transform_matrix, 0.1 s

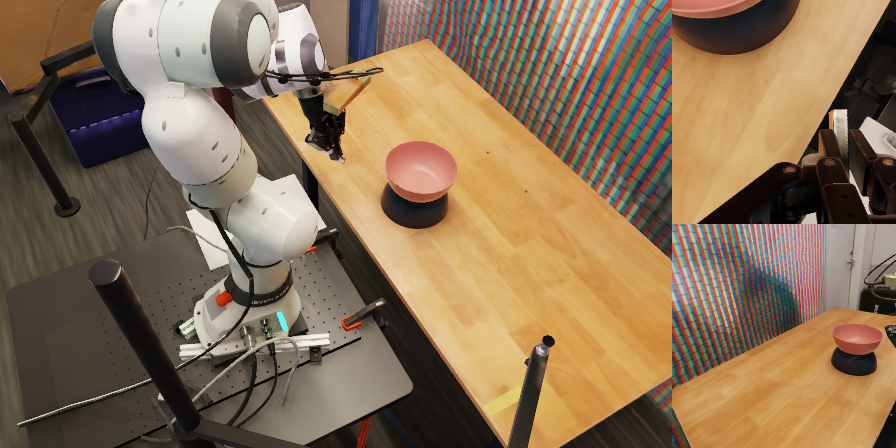R 262 231 160, 18 -29 -94, -82 -57 1, 9. Camera -118 -618 1079, 25 56 -79, 91 -41 0
matrix: 0.534 -0.825 0.184 0.262 -0.773 -0.565 -0.290 0.231 0.343 0.013 -0.939 0.160; gripper: 0.009

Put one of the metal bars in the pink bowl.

matrix: 0.543 -0.818 0.188 0.297 -0.772 -0.575 -0.272 0.215 0.330 0.003 -0.944 0.174; gripper: 0.000
